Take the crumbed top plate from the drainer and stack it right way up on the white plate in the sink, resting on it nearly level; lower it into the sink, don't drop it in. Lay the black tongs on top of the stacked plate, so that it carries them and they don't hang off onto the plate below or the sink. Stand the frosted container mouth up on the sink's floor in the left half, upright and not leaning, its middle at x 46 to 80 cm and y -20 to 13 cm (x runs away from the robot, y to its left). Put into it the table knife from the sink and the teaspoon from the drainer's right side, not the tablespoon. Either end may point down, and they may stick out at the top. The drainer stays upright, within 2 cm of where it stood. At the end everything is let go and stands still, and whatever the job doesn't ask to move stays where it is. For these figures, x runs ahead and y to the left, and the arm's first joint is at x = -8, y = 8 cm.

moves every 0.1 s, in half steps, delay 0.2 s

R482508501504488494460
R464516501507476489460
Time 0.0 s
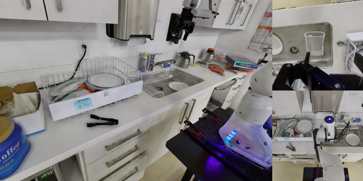C530 R566531455493599513413501451088e643460350

R450522504511466483460
R441524509513462481460
R437524513515460481463
R437520517515458481472
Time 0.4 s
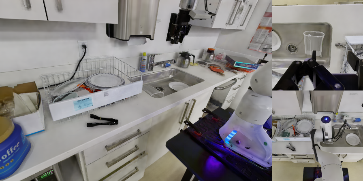C530 R562533454497599515418506443061e642459351

R435518519515458481481
R435516521515458481491
R433516521513458481500
R433516521513458481500
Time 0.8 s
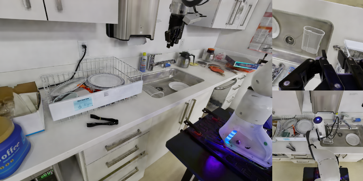C530 R554538453503598521432517429029e637459355

R431516520513458481500
R431516520515458481500
R429516520515458481500
R429516520515458481500
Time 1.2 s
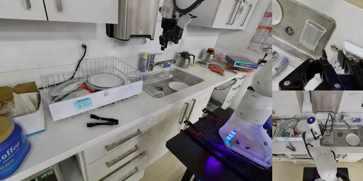C530 R545542454507596528450528418029e632458360

R429516520513458481500
R429516520513458481500
R427516520513458481500
R427516520513458481500
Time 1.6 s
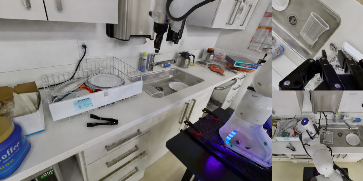C530 R537546454510593535471537412029e627459364

R425516518513458481500
R425516518513458481500
R425516518515458481500
R425516518515458481500
